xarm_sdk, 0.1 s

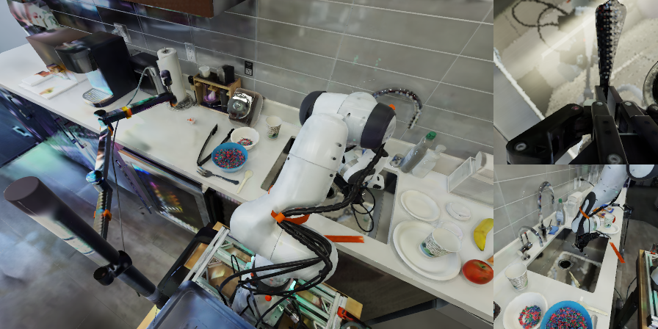R 520 -153 96, -5 2 -100, 54 84 -1, 10. Camera -223 -43 1052, 55 34 -76, 52 -86 0
arm.set_servo_cartesian([520.4, -153.4, 96.4, -179.3, -3.0, 147.2])
arm.set_gripper_position(92)

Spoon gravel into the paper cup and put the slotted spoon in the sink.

arm.set_servo_cartesian([527.5, -155.9, 48.6, -179.7, -2.1, 147.3])
arm.set_gripper_position(0)
